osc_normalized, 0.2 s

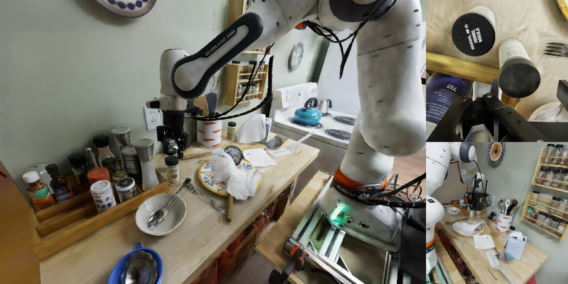R 503 363 131, -6 13 -99, -96 -28 2, 68. Camera 21 644 473, 62 -63 -46, -70 -72 4

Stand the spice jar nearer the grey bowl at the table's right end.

[-0.003, 0.012, -0.079, 0.000, 0.000, 0.000, -0.55]
